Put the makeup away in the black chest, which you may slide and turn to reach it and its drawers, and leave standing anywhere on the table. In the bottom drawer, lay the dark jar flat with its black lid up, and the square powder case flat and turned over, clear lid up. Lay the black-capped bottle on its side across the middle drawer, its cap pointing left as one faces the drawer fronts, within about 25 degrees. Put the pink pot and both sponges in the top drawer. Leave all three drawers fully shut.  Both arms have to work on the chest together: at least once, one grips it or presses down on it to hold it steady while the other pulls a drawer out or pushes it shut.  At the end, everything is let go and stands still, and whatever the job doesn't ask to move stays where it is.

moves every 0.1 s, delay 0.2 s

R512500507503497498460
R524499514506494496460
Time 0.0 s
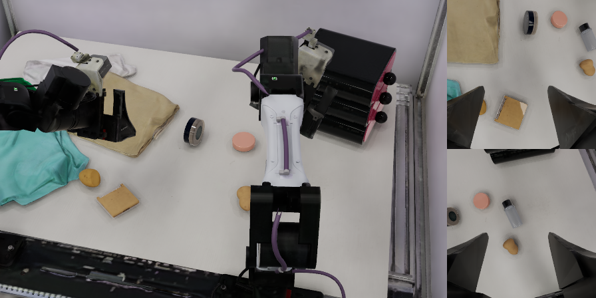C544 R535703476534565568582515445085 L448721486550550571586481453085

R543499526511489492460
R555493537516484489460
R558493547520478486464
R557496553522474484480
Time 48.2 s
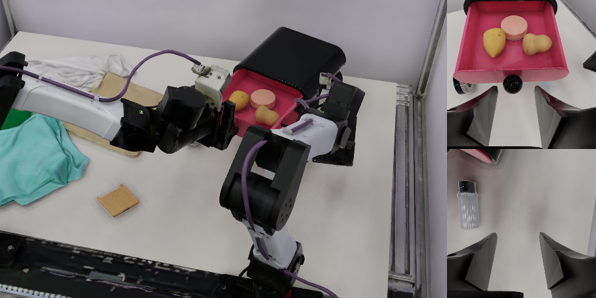C544 R553735479509574567599501486060 L505721487556528578581502441049

L523499533
L533495542
L537496547
L537498549
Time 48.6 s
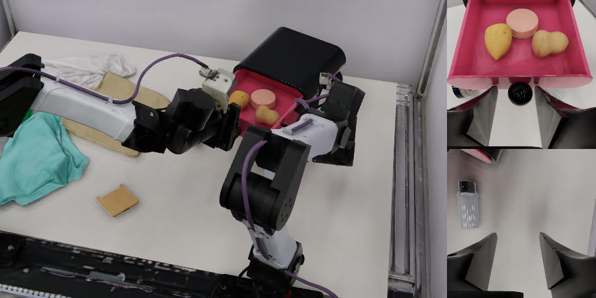C544 R553735479509574567599501486060 L507726495553529579582503444049

L537499549501502502500
L533501544501502503500
L530502539501502504500
L524504531501502505500
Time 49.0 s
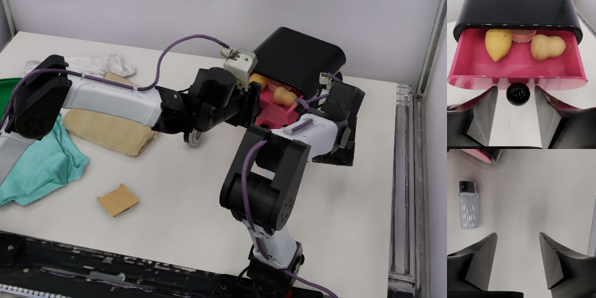C544 R553735479509574567599501486060 L519725511553527580583501445049

L521504526500502505500
L515506519500502505500
L512506515500502505500
L506507508500502505500
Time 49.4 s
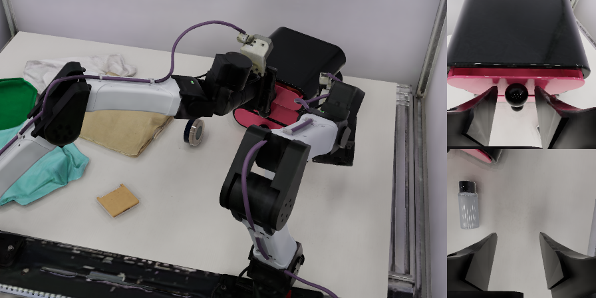C544 R553735479509574567599501486060 L527725521554526580583500444049

L502506505500501505500
L500506504500501504500
L499504504501501503500
L495503496501501503500
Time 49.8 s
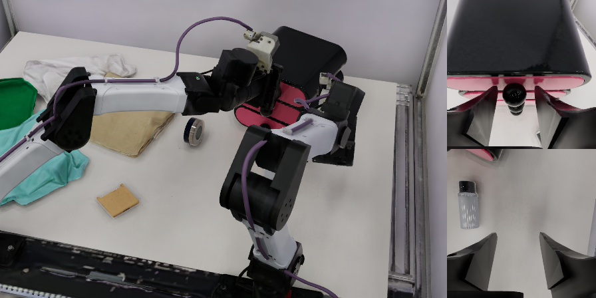C544 R553735479509574567599501486060 L529725523554528579582501443049

L490503488
R488503508 L474502482
R475505517 L461489476
R459509530 L451462490504500494500
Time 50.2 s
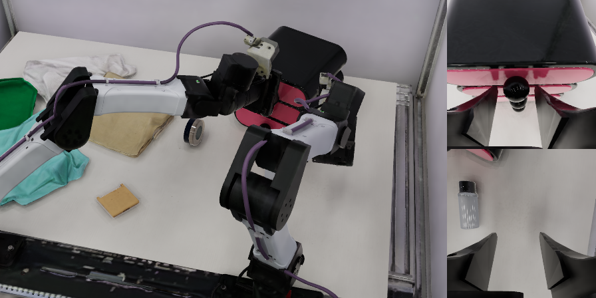C544 R553735479509574567599501486060 L527732522553532579582505443049

R450511539501504500500 L449441506506500488500
R453516540502507500500 L448439521507500487500
R459518540503510499500 L442452532506500490500
R480519531505512499500 L448467529505500493500
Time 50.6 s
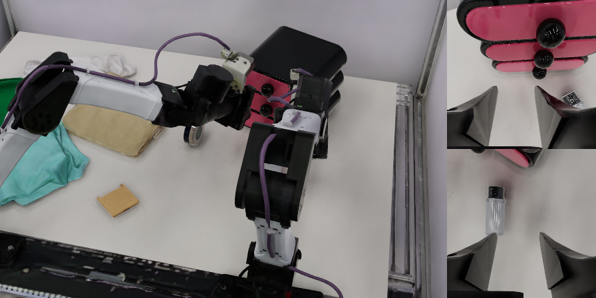C544 R537739486502576565600501495060 L510734518551536578581508443049

R496519523507512499500 L459477520503502496500
R507509515508510499500 L481480506503504496500
R510504508507509499500 L496481497503505496500
R508502503504507499500 L503482494503504496500
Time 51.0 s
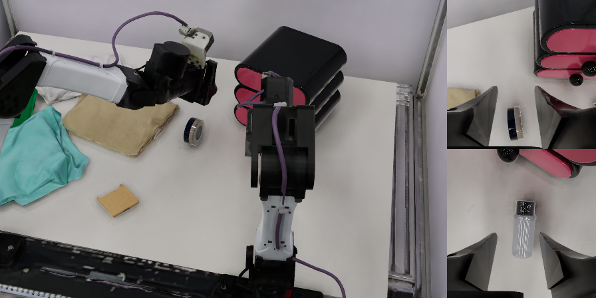C544 R527747494504577564600501493060 L492728530549533581584505447049

R507502501503506499500 L503484493503503497500
R506504499501505499500 L502484494503502498500
R506505498501505500500 L501484494503502498500
R505505498500504500500 L502485495503502498500
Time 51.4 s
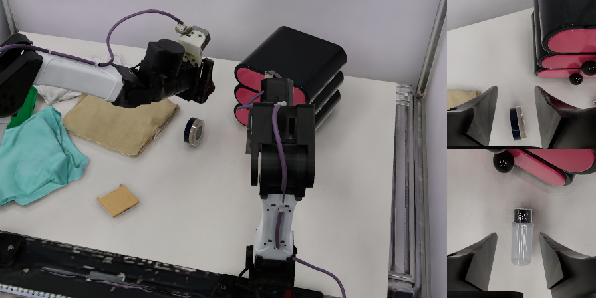C544 R528747496506574567599501490060 L492727530551532580583504445049

R504504498 L502487496502501498500
R503501499 L502493498
L501500498
L501504498
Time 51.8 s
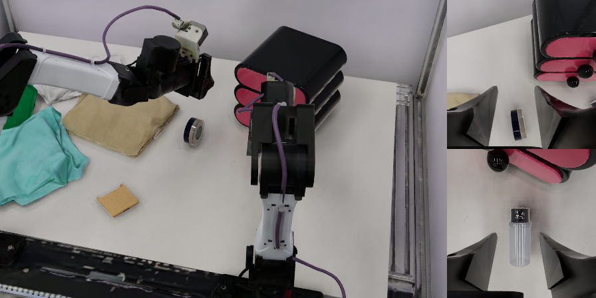C544 R529748496509574567599501487060 L491723530553529580583504444049

L500504499
L500504500
L500504501
L499504501
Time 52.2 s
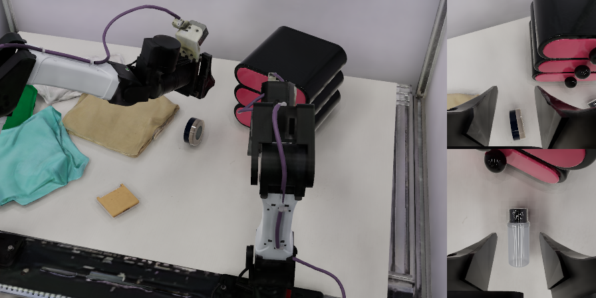C544 R529748496509573567599501486060 L492722529553528580583503444049

L500504501
L500503500
L500503500
L500503500
R499511498 L500503500
R499522497 L500503500
R499528498 L500503500
R499528501 L500503500
R500517506503500500500 L500503500
R500509510505500499500 L500502500
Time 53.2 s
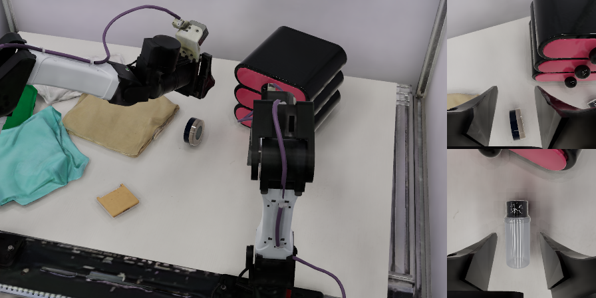C544 R529755493509576564599500486060 L492722529553528580583504444049

R500502510505500499500 L500502500
R500499509504500499500
R500498506503500499462
R499498504502500500462
